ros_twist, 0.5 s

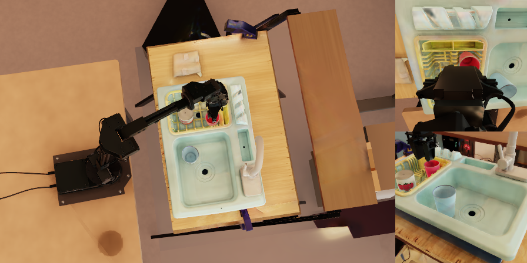R 342 99 120, -3 -9 -100, -5 -99 9, 25. Camera 249 -209 1381, 3 19 -98, 98 -19 -1

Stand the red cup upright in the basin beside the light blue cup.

twist: {linear: {x: 0.005, y: -0.007, z: -0.044}, angular: {x: 0.00, y: 0.00, z: 0.00}}
gripper: {position: 0.025}
